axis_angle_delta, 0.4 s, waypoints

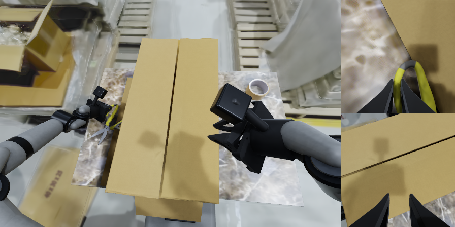R 319 -74 394, 27 62 -73, 91 -41 0, 25. L 532 353 34, 55 -26 -79, -47 -88 -4, 10. Camera 212 -12 729, 40 9 -91, 7 -99 -7

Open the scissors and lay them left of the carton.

right position: 0.0 0.0 0.0; gripper: 2.5
left position: 0.1 0.0 -1.1; rotation: 0.69 -0.71 -0.12 0.3; gripper: 0.0
